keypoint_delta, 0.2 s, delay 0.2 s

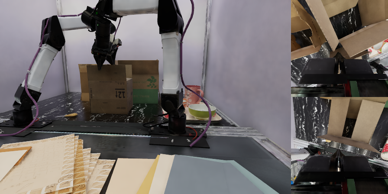R -205 14 744, -22 79 57, 97 20 10, 0. L -193 6 992, 36 83 43, 89 -17 -43, 0. Camera 250, 0 20 98, 100 0 0

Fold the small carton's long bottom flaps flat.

R507506507505498504505497503 L503512505501502494502502495
